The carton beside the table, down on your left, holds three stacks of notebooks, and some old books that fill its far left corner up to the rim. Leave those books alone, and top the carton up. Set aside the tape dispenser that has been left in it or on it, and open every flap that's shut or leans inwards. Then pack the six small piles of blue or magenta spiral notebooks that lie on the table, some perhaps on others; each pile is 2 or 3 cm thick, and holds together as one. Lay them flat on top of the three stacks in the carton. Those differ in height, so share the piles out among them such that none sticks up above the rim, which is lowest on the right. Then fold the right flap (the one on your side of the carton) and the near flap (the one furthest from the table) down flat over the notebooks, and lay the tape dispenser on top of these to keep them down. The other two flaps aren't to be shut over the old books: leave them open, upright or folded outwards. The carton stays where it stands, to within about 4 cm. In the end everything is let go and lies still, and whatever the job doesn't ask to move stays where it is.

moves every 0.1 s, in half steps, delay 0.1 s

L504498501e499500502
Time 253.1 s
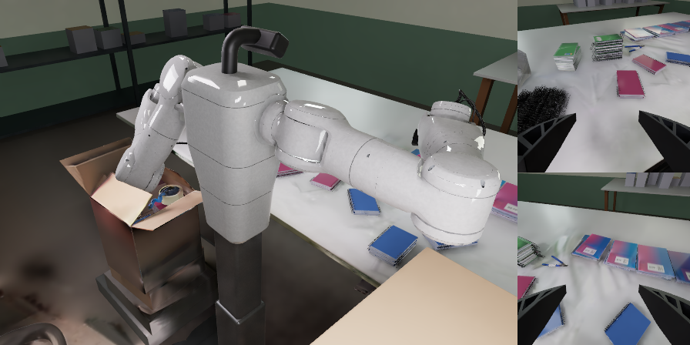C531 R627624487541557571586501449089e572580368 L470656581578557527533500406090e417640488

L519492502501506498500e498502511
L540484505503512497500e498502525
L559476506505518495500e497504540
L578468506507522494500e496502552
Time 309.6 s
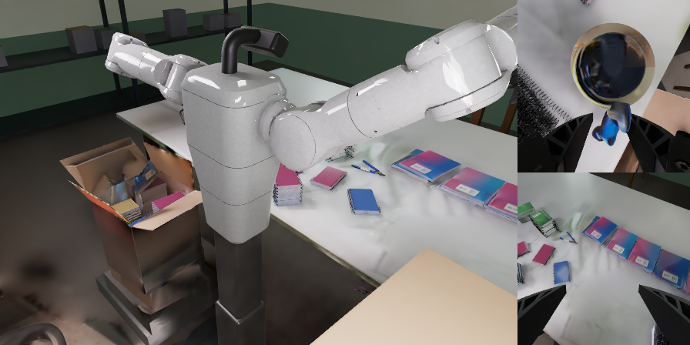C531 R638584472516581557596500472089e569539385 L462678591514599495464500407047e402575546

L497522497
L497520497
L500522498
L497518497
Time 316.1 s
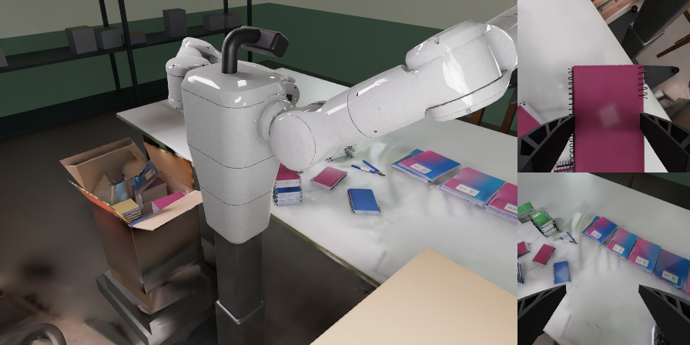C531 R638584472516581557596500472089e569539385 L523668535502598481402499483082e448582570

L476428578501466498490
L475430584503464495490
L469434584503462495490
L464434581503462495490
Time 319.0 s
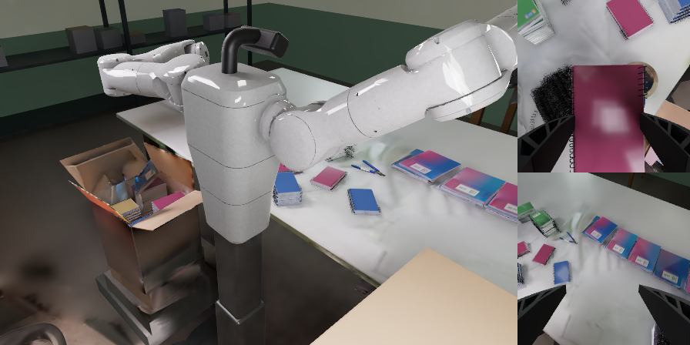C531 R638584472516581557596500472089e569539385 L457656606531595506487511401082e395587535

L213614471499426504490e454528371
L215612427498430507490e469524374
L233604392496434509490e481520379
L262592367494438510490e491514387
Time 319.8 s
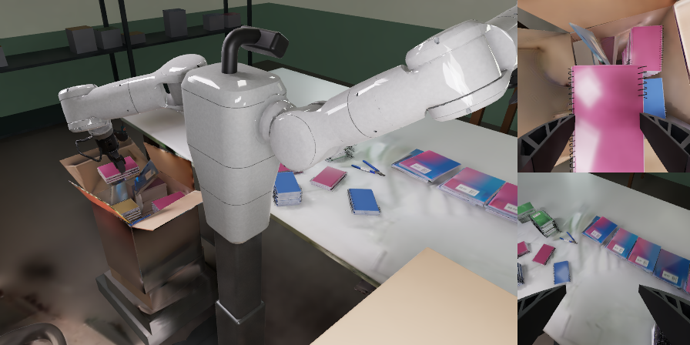C531 R638584472516581557596500472089e569539385 L363692574507597524565513425082e386595492

L474510469497492503490e503500485
L494504491
hold
hold
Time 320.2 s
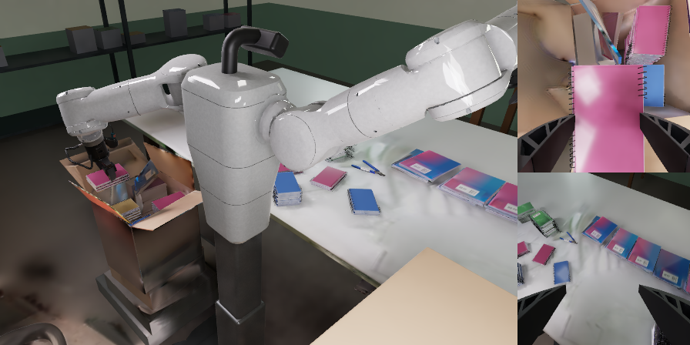C531 R638584472516581557596500472089e569539385 L358694567505597523569513429082e387596488

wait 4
L500512502
L503522503
L508528506
L508528508
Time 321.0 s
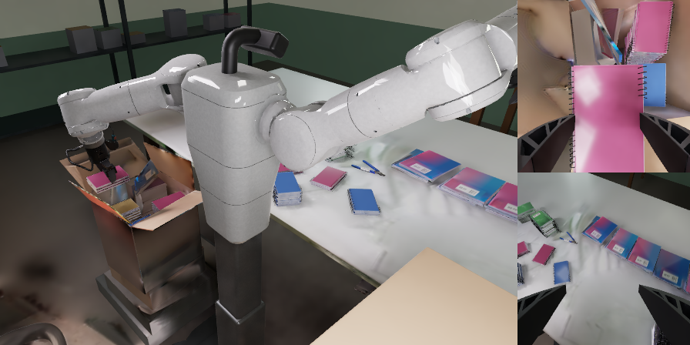C531 R638584472516581557596500472089e569539385 L358697568504597522569513429082e387597489

L506530509
L506526509
L508526508
L508528508
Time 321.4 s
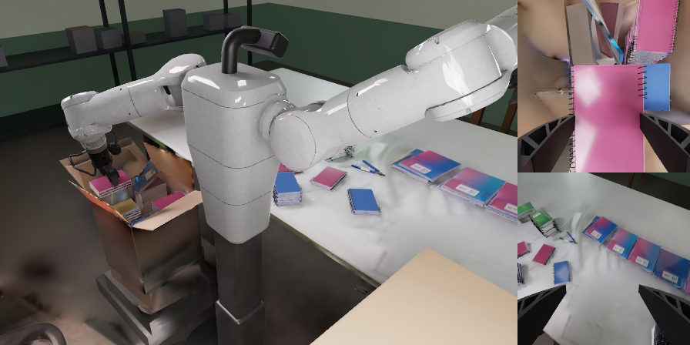C531 R638584472516581557596500472089e569539385 L359702569504597522569513429082e387600492

L508528508
L506528509
L507528511
L508526508
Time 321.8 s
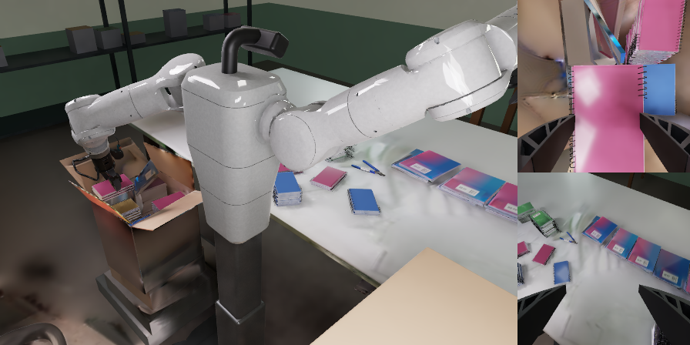C531 R638584472516581557596500472089e569539385 L360708570504597522569513429082e388604494

L508526508
L504528507
L503530505
L506530507
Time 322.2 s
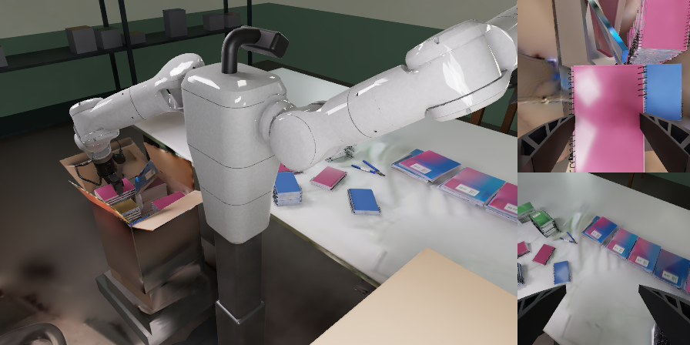C531 R638584472516581557596500472089e569539385 L360714571504597522569513429082e389607497

L505522505
L503520505
L501524504
L501530504
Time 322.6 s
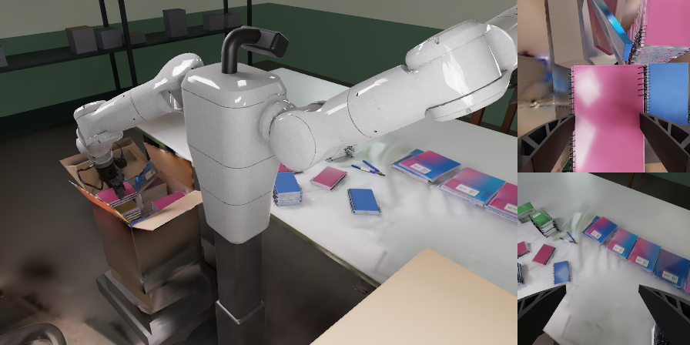C531 R638584472516581557596500472089e569539385 L360719571504597522569513429082e391610499

L501528506
L503528505
L503528505
L503530505
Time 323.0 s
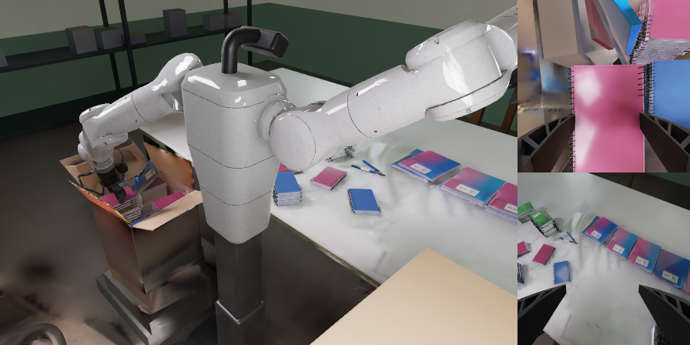C531 R638584472516581557596500472089e569539385 L360724571504597522569513429082e393614502

L501520506
L503518505
L501520504
L503518503
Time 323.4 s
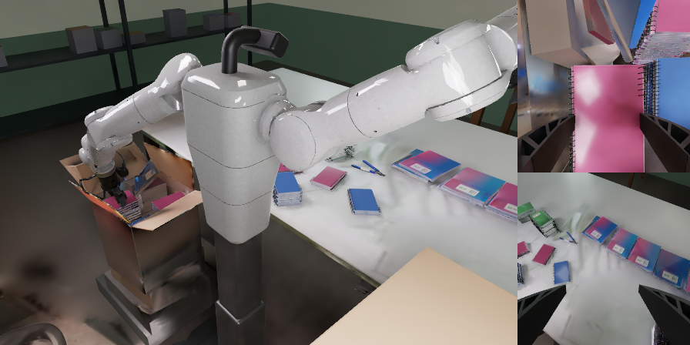C531 R638584472516581557596500472089e569539385 L360728572504597522569513429082e394616505

L503512503
L503504503502502500514
L502502501502500500509
L502500501500500500507
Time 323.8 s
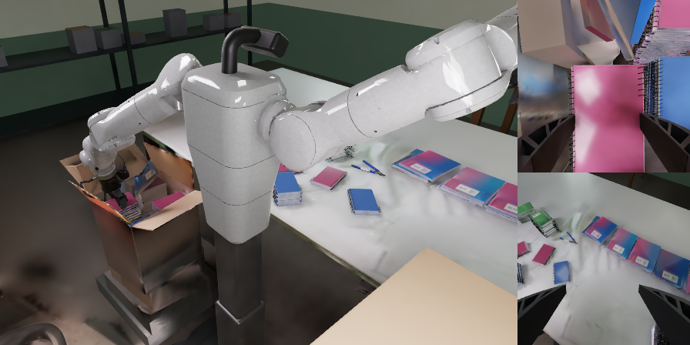C531 R638584472516581557596500472089e569539385 L360731572505597523569514428085e395618507

hold
hold
hold
L501472498
L501442498
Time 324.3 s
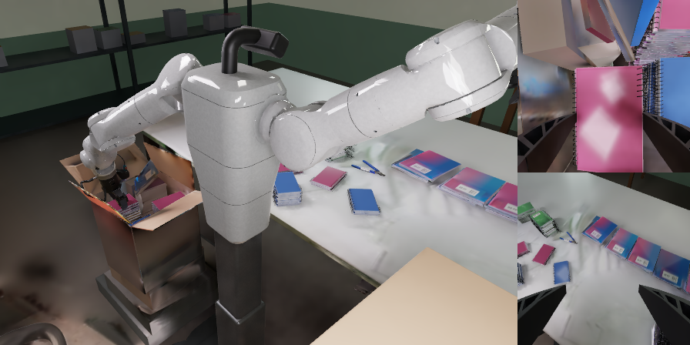C531 R638584472516581557596500472089e569539385 L361730572505597523569514428088e395617506

L505418497500504500500
L516408496500508500500
L546416509498520500500
L570430518498530500500
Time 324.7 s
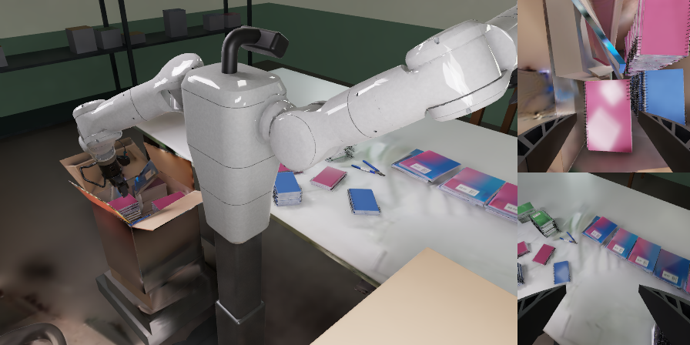C531 R638584472516581557596500472089e569539385 L365714573506597522565513425088e390608498

L586436524498536500500
L585436527498536500500
L585436529498536500500
L585436527498536500500
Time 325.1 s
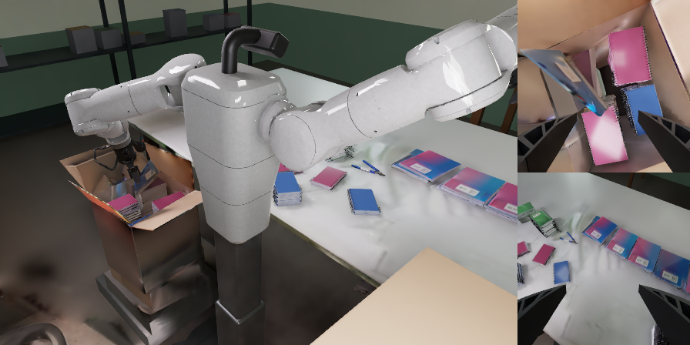C531 R638584472516581557596500472089e569539385 L382701578512597519546511412088e387599497

L586436524498538500500
L586434522498538500500
L587432518498538500500
L588432516498538500500
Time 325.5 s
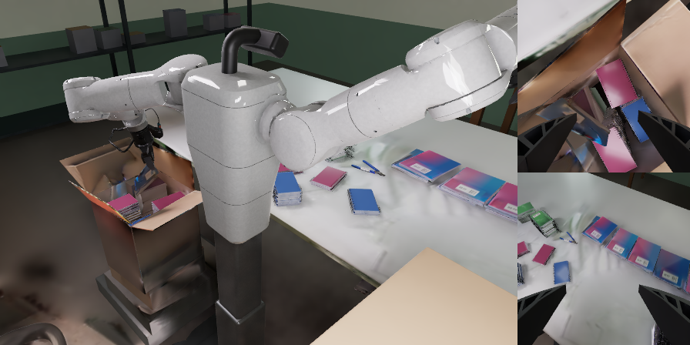C531 R638584472516581557596500472089e569539385 L400688583517598513521510403088e385592501

L587434512498538500500
L587432510498540500500
L586432506500540502500
L586432506500540502500
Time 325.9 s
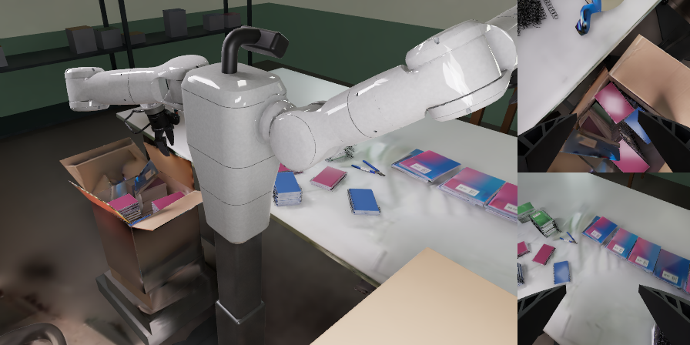C531 R638584472516581557596500472089e569539385 L416676584520598507498508400088e385587506

L587432503498540500500
L588432505498538500500
L553460506500522500500e507476535
L519488504500508500500e503480514
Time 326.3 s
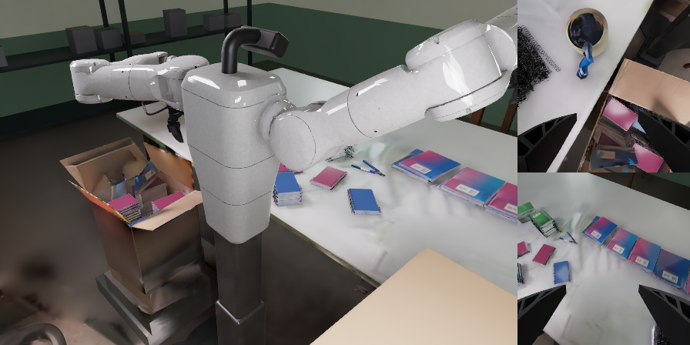C531 R638584472516581557596500472089e569539385 L434661585520598501469507405088e386584515

L495502497
hold
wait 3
L507500502500502500500e501500504
L528502504500508500500e505500519
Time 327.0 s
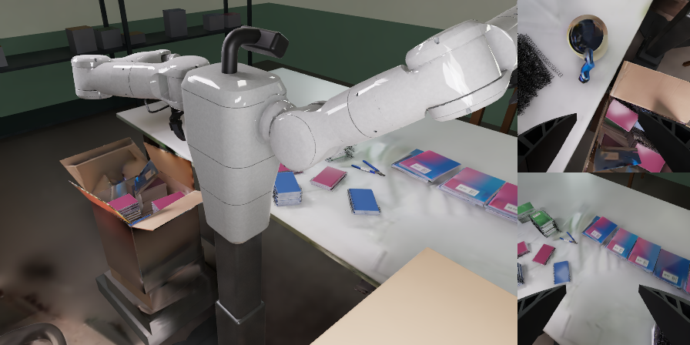C531 R638584472516581557596500472089e569539385 L435660586520598500467506406088e387581517

L555504507500516500500e512498540
L584506506500524502500e521496561
L607510501499530502500e532496579
L627512490499536502500e545498592
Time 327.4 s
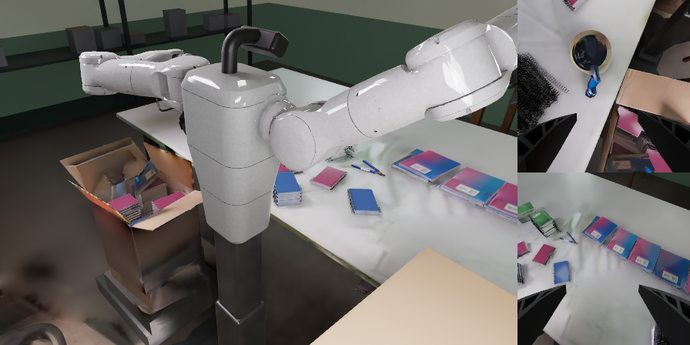C531 R638584472516581557596500472089e569539385 L445661587519598498458507409088e389581524

L641514478497542503500e557498599
L651518461497546503500e573500604
L656520446499546502500e584500601
L653520426497548503500e595502596
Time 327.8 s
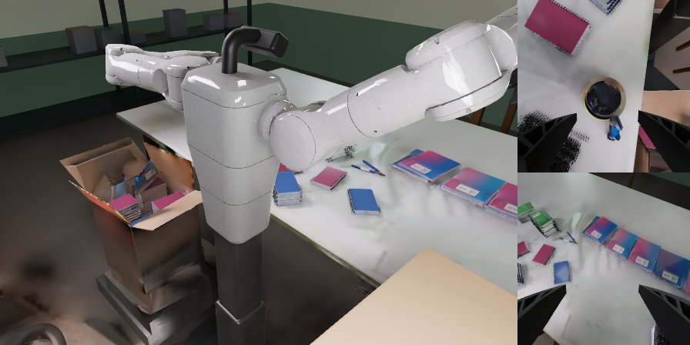C531 R638584472516581557596500472089e569539385 L476664582516598492433504426088e402581545

L645520409497550503500e606506587
L633522396497550503500e611508576
L618516393499548502500e614506563
L603514392499544502500e611506549
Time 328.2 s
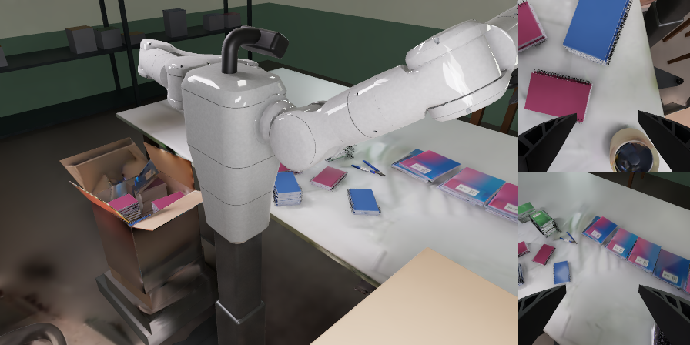C531 R638584472516581557596500472089e569539385 L504668564510598485412501452088e422582561

L583514393498540500500e604508537
L564514400498534500500e591508525
L545512415498528500500e576508516
L531508433498522500500e558506511
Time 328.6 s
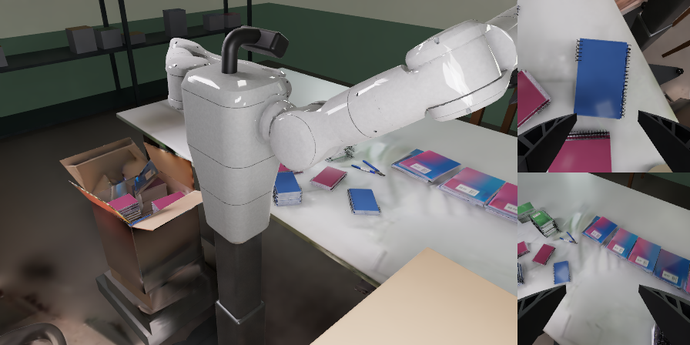C531 R638584472516581557596500472089e569539385 L520670545505598482403501476088e441583569

L517504459499512502500e534504504
L506502482e515502503
L501502496
hold
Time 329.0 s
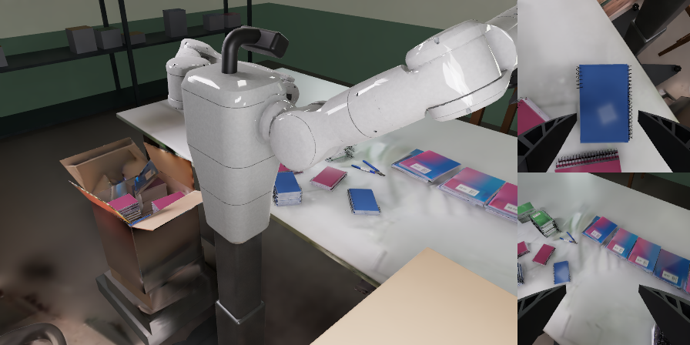C531 R638584472516581557596500472089e569539385 L523671537503598481401500484088e448584570

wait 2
L501512498
L502522493
L502528489
L502530489
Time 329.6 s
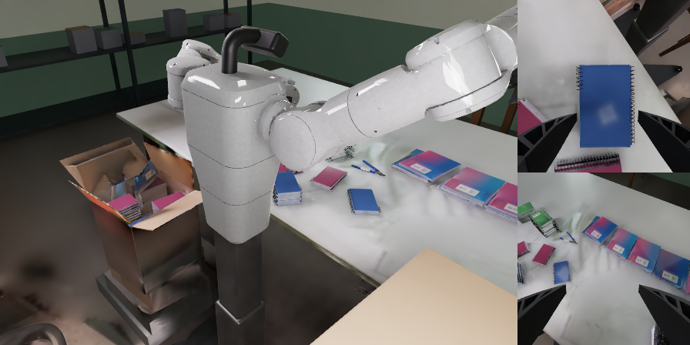C531 R638584472516581557596500472089e569539385 L524673536503598481401500484088e449585570

L501520494
L499520496
L501524498
L499528494
